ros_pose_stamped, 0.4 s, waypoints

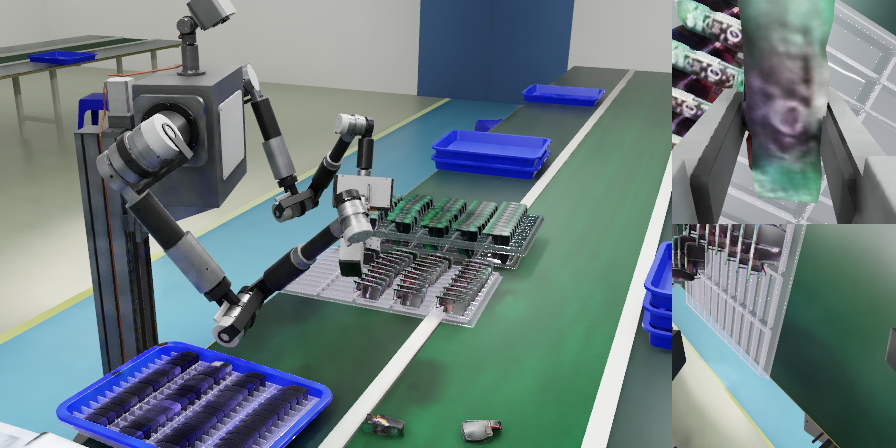R 407 -198 217, 0 72 -69, 0 -69 -72, 69. L 392 110 144, -3 -32 -95, -98 -19 10, 23. Camera 528 -1777 873, -10 93 -34, 99 10 0
right_pose: {position: {x: 0.4070, y: -0.1975, z: 0.2167}, orientation: {x: -0.920, y: 0.001, z: -0.002, w: 0.391}}
right_gripper: {position: 0.0695}
left_pose: {position: {x: 0.3918, y: 0.1102, z: 0.1443}, orientation: {x: 0.767, y: -0.620, z: 0.088, w: 0.137}}
left_gripper: {position: 0.0229}

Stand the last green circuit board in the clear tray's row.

right_pose: {position: {x: 0.4067, y: -0.1972, z: 0.2169}, orientation: {x: -0.920, y: 0.000, z: -0.002, w: 0.391}}
right_gripper: {position: 0.0705}
left_pose: {position: {x: 0.3809, y: 0.1756, z: 0.1373}, orientation: {x: 0.921, y: -0.379, z: 0.002, w: 0.093}}
left_gripper: {position: 0.0114}
